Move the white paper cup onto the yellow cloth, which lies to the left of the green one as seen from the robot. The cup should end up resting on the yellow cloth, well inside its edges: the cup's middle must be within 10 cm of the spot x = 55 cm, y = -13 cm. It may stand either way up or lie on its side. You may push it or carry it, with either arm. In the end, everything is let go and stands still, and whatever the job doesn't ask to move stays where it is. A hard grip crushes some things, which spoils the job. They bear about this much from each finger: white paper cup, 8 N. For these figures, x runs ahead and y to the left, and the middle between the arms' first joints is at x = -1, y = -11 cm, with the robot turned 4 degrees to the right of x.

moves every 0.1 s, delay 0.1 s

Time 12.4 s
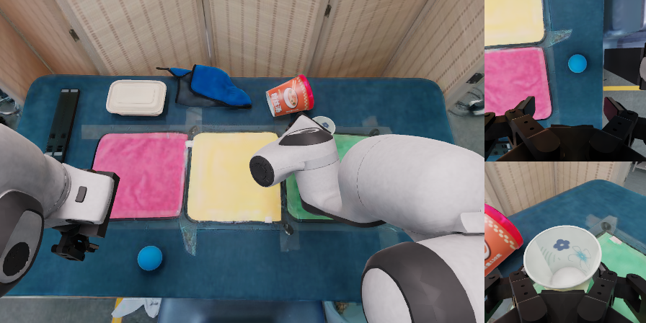C566 R548699359554559560574500433066e549577250 L428645283498600501491501400085e419562163

R463493480502489499500
R463489479503489499500
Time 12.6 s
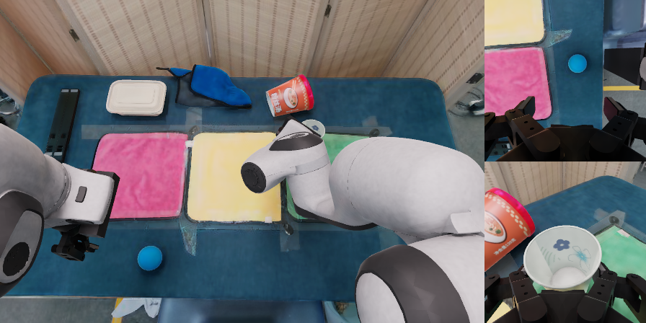C566 R542700357551560562577499437066e547577250 L428645283498600501491501400085e419562163

R460487477503489499500
R457485475504489500500
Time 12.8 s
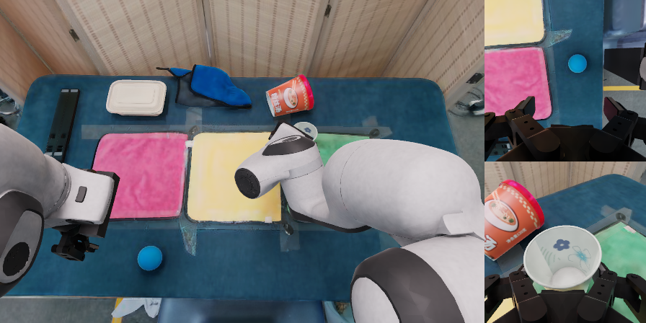C566 R536701356549560564580498440066e546576250 L428645283498600501491501400085e419562163

R455484474504489500500
R456484473504489500500
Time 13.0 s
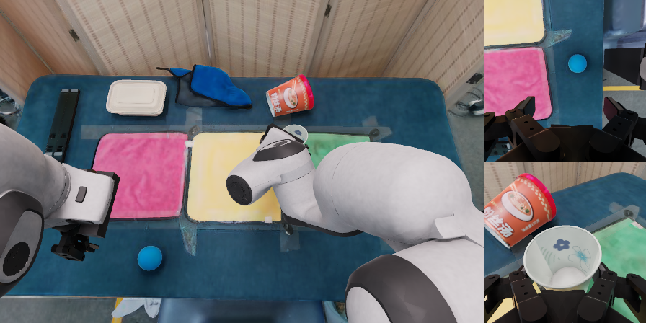C566 R529700353545560566583498444066e544576249 L428645283498600501491501400085e419562163

R471485478504492499500
R471486479505492499500
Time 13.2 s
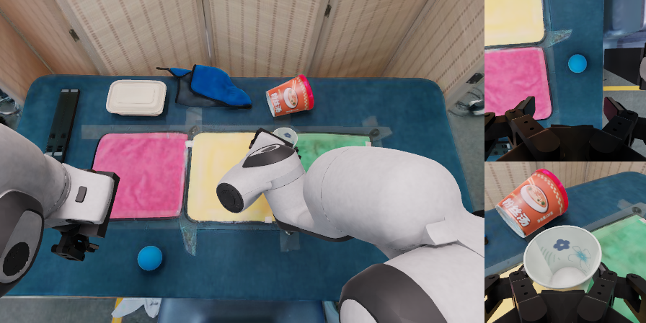C566 R522700351542561568586498448066e542575248 L428645283498600501491501400085e419562163

R470487478505492500500
R463488476504490500500
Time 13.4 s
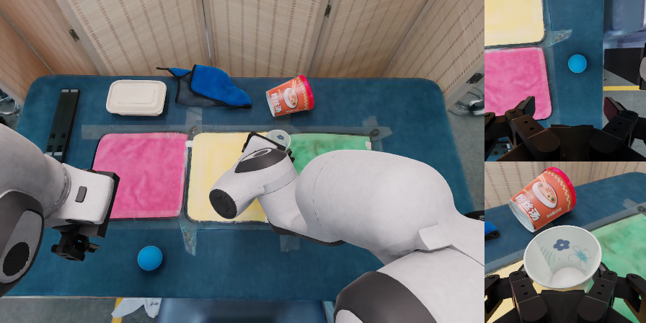C566 R516700349539560569588498452066e541574247 L428645283498600501491501400085e419562163

R473488480504492500500
R471488479505492500500
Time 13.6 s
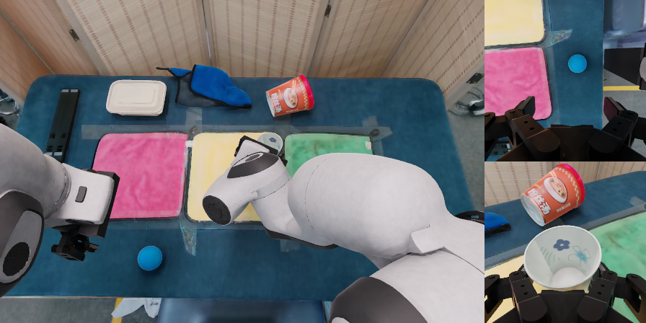C566 R510700347537561571589498455066e539574246 L428645283498600501491501400085e419562163

R469488479505491500500
R464489477505490500500
